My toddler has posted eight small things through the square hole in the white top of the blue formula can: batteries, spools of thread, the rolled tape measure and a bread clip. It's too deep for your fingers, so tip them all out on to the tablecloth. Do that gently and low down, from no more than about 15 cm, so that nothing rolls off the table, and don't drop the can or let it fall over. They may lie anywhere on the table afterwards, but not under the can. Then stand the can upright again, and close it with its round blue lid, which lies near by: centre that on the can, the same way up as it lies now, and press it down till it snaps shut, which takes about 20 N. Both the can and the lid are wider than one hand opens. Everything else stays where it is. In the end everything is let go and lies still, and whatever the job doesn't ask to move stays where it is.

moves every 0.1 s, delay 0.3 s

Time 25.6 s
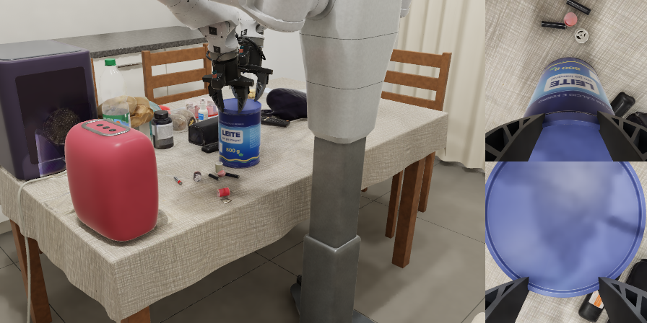C523 R503601612491597476408501538057e577504643 L491601583509597522407500537056e450500507

R498499497 L502498504
R498499497 L502498504
R498499497 L502498504
R498499497 L502498504
R498499497 L502498504
R499499501 L500497500
R501499505 L499497497
R503497511 L498488497
R505495517 L498479497e506478492
R509490530501501501533 L502480509e508473508
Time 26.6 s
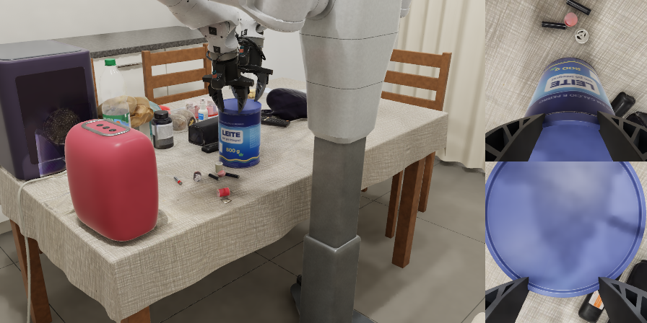C523 R503601612491597476407501538057e577504643 L491601583509597523407500537056e450500507

R514485540501501501533 L505485520
R515481544502502500521 L509495529
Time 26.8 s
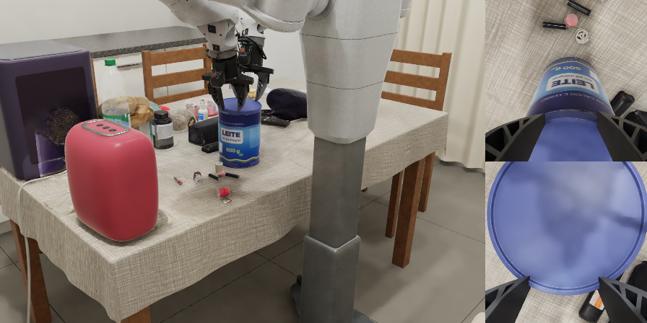C523 R504600613491596475407501537057e579504643 L491598582510597523407501537056e450498505

R514479543 L513500535
R512479538 L512507528e510492539
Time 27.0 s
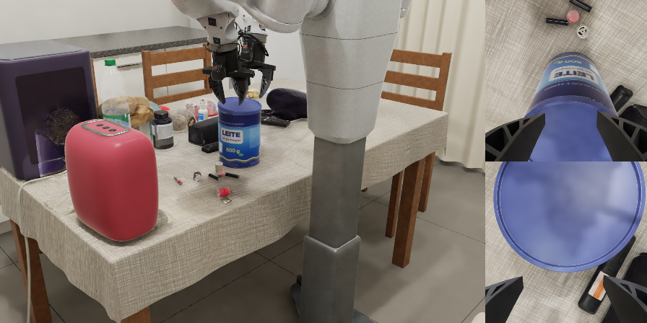C523 R505599616491596474407501536069e581503643 L492595583510597524407501537056e451494505

R511481535 L510511520e510494531
R508486525 L503512508
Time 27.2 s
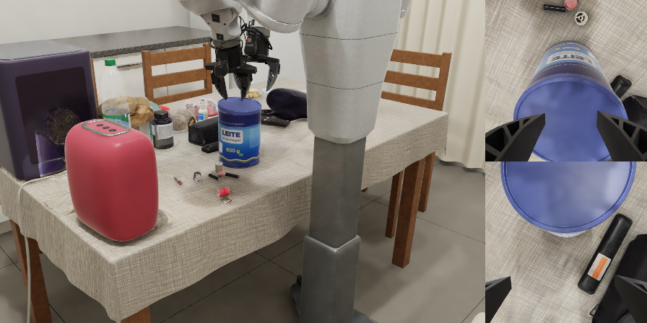C523 R509594626491596475407501536089e587501644 L494593591510597524407500537056e453492513

R505491518 L501511502
R503496510 L499511498
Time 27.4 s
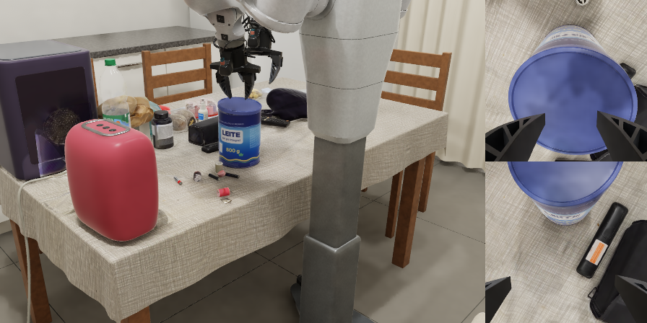C523 R512590632491596475407501536089e590499644 L496595596510596525407500537056e455491521

R501498506 L499509499
R501499504 L499508499e503498505
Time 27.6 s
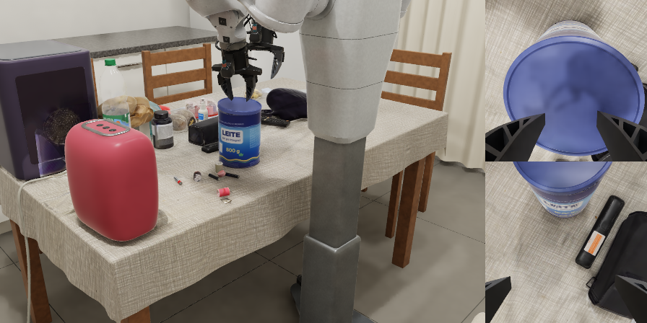C523 R513588636491596475407501537089e592499644 L497597598510597524407500537056e456491524

R501499504 L499508499e503497506
R501499504 L498507496
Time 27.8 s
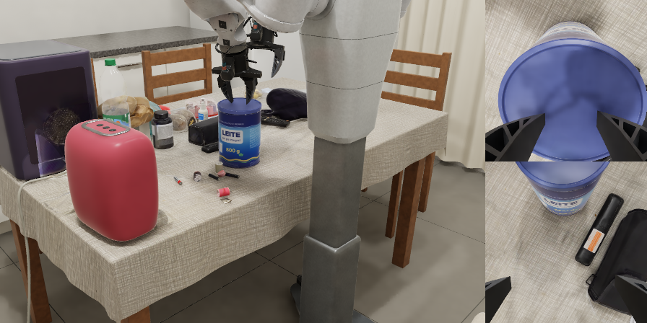C523 R513587637491596475407500537089e593498644 L497598598510597524407500537056e455491524

R501500504 L499506495
R500500503 L499503497
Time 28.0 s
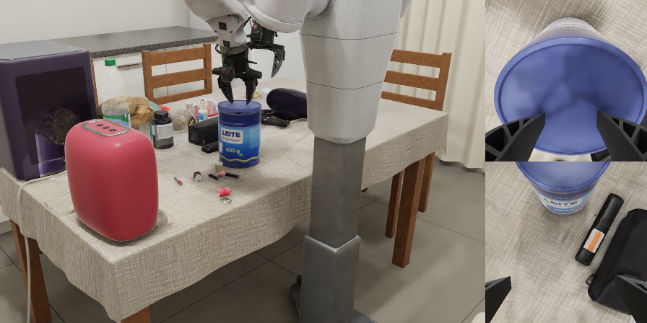C523 R513587637491597476407500537089e593498644 L497599599510596526407500537056e456491525

L499502497
L499503497
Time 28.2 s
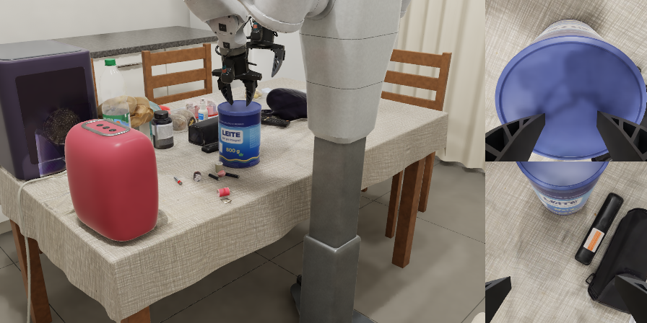C523 R513587638491597476407500537089e593498644 L497600598510596525407500537056e456491526

L499503497
L499502497
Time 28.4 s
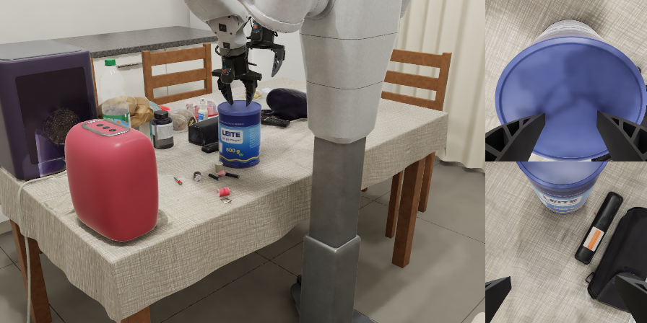C523 R513587638491597476407500537089e593498644 L497600598510596525407500537056e456491526

L500502498
L500502498
L499502498
L499502498
L500502498
L500502498
L499494496
L498485495
L494474488500500500533
L491467481501501500533
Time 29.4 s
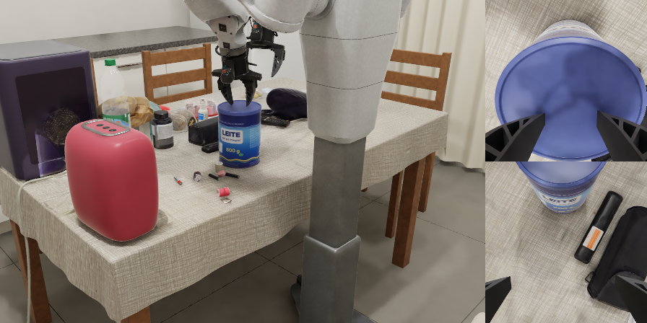C523 R513587638490597476407500538089e593498644 L497600598510596525407500537056e456491526

L487471473502500500521
L483477468e501486451
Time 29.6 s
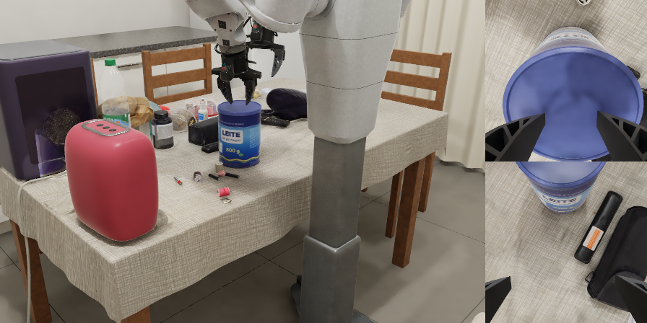C523 R513587638490597476407500538089e593498644 L497597595510597523407500537062e456489523

L487486475e504487464
L490490486
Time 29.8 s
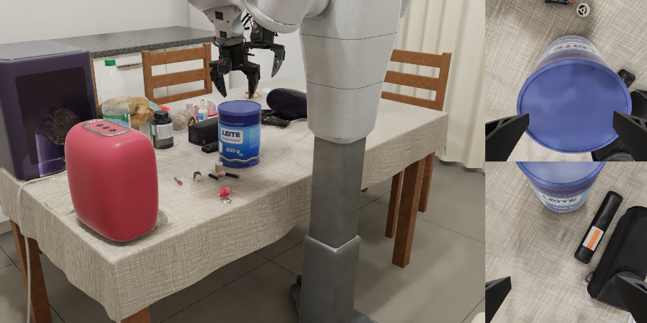C523 R513587638490597476407500538089e593498644 L496592592510597522408501538085e456486518

L496495495
L499497499
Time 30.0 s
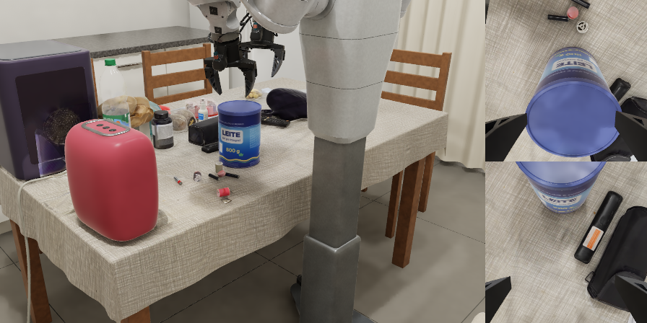C523 R513587638490597476407500538089e593498644 L493589585510597523408501538088e455484508

hold
hold
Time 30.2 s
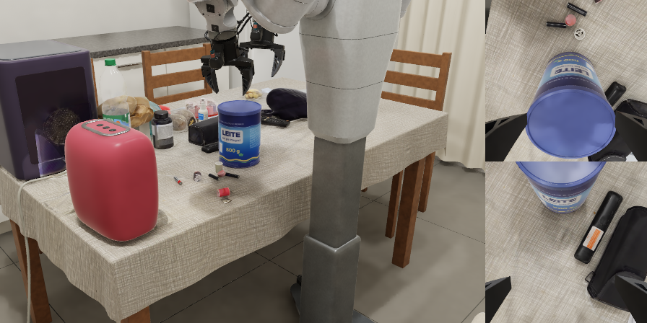C523 R513587638490597476407500538089e593498644 L491587582510597524407500538088e456483503

hold
hold
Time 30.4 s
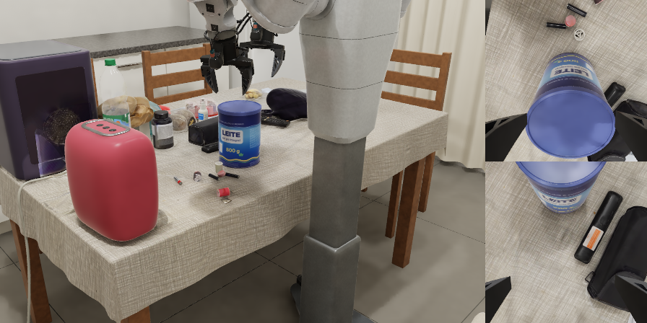C523 R513587638490597476407500538089e593498644 L490587581510597524407500538088e456483502

hold
hold
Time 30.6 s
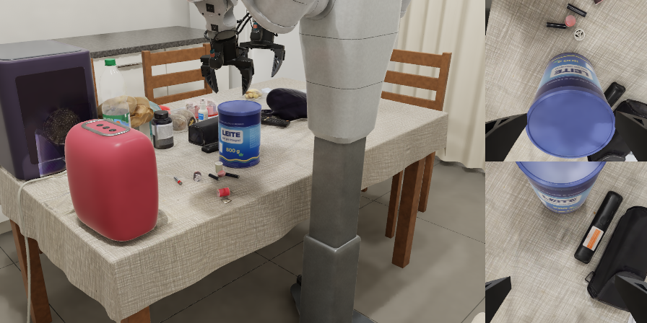C523 R513587638490597476407500538089e593498644 L490586581510597524407500538088e456482502

hold
hold
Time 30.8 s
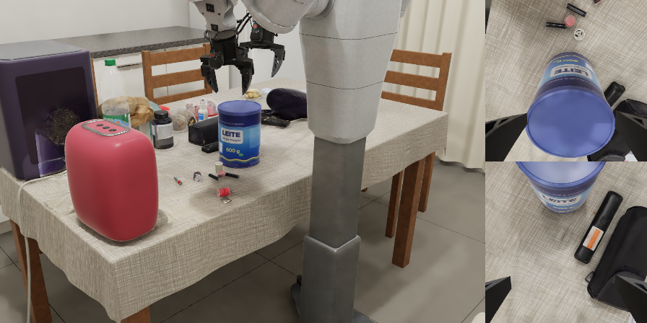C523 R513587638490597476407500538089e593498644 L490586581510597524407500538088e456482502

hold
hold
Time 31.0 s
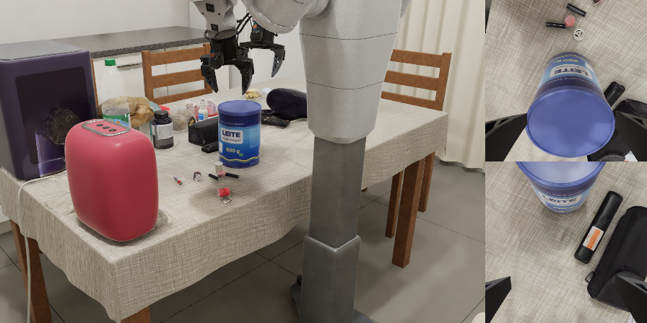C523 R513587638490597476407500538089e593498644 L490586581510597524407500538088e456482502

hold
hold
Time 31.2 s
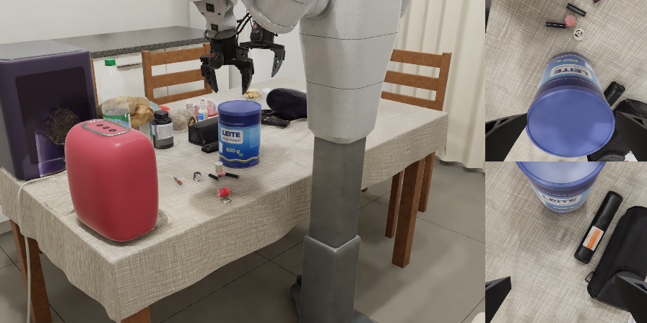C523 R513587638490597476407500538089e593498644 L490586581510597524407500538088e456482502

done
